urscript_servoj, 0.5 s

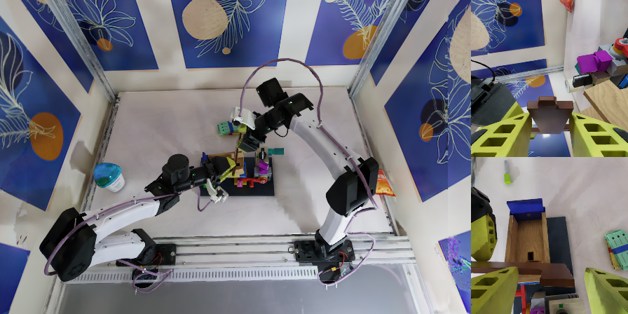R joints 30 100 100 -62 -32 -45, 316 -27 246, 8 67 -74, 99 -12 0, 56. L joints -42 66 29 26 24 103, 229 5 213, 38 -90 -19, 3 22 -98, 31. Camera -169 -15 949, 51 1 -86, -2 -100 -2
servoj([0.5180, 1.7385, 1.7502, -1.0874, -0.5648, -0.7817]) # right
rq_move(102) # right
servoj([-0.7371, 1.1606, 0.5122, 0.4509, 0.4235, 1.7891]) # left
rq_move(169) # left

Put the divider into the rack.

servoj([0.5192, 1.7393, 1.7515, -1.0674, -0.5466, -0.7642]) # right
rq_move(255) # left
